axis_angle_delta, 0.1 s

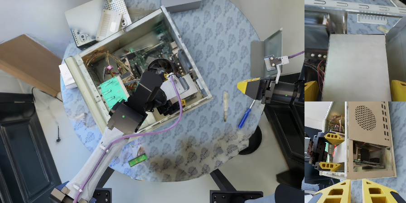R 455 -254 215, 24 87 -43, 24 -49 -84, 9. L 442 -54 162, 27 -67 -69, -87 -48 12, 77. Camera 397 -10 857, 1 5 -100, 0 -100 -5

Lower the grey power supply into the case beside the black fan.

right position: 0.0 0.0 0.0
left position: -1.6 1.4 3.3; rotation: -0.65 -0.35 -0.67 1.0; gripper: 7.6
